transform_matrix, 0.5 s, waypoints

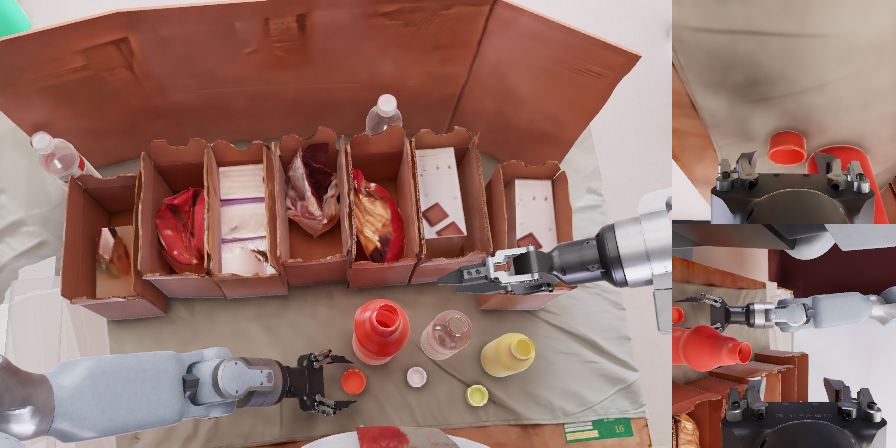R 289 -91 418, -8 86 -50, -4 50 87, 63. L 198 24 24, 6 -71 -70, 100 9 0, 63. Camera 119 50 1172, 31 1 -95, 2 -100 0
right matrix: -0.996 -0.043 -0.081 0.289 -0.091 0.496 0.864 -0.091 0.003 0.867 -0.498 0.418; gripper: 0.063
left matrix: -0.066 0.996 0.064 0.198 0.701 0.092 -0.707 0.024 -0.710 -0.002 -0.704 0.024; gripper: 0.063

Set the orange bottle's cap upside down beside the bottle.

right matrix: -0.996 -0.042 -0.080 0.289 -0.091 0.495 0.864 -0.091 0.003 0.868 -0.497 0.419; gripper: 0.064
left matrix: -0.066 0.996 0.063 0.192 0.703 0.091 -0.706 0.078 -0.708 -0.003 -0.706 0.115; gripper: 0.064
